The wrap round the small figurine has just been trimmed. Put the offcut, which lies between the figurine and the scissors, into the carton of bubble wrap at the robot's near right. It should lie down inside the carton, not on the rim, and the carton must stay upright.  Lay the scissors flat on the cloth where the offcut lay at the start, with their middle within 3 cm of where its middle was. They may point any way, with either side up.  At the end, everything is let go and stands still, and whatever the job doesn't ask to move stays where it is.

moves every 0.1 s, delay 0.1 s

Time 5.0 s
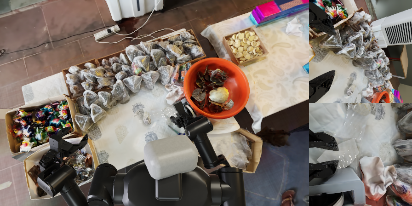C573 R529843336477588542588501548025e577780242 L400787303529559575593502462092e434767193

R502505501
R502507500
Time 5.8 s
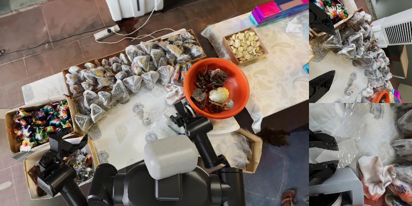C573 R528844337476587543588500548025e577780242 L400787303529559575593502462092e434767193

R499502494
R497502490500499500500
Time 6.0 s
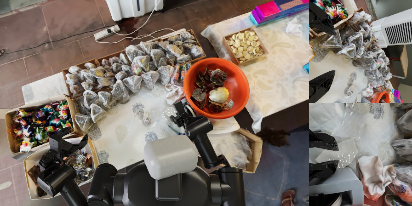C573 R528844337476587543588501548025e577780241 L400787303529559575593502462092e434767193

R496502488500498500500e509499495
R498502492e509499499
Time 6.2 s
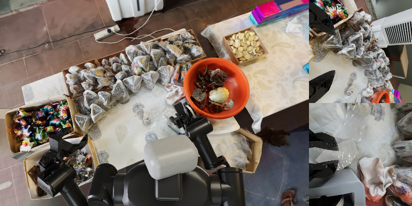C573 R527844335475587543587501549025e579780240 L400787303529559575593502462092e434767193

R500502493
R499502493
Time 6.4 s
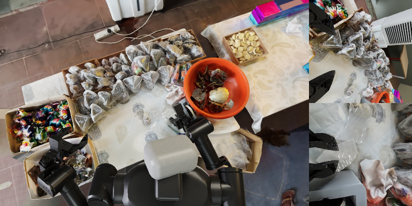C573 R527844334475587543587501549025e580780240 L400787303529559575593502462092e434767193

R498502492499499499500
R498502491e507499500
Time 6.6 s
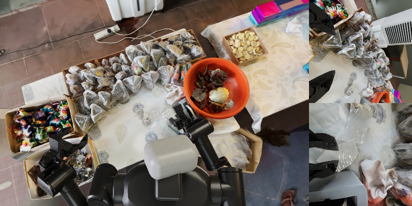C573 R527844333475587543587500549025e580780239 L400787303529559575593502462092e434767193

R498502491e509498500
R499502493499498500500
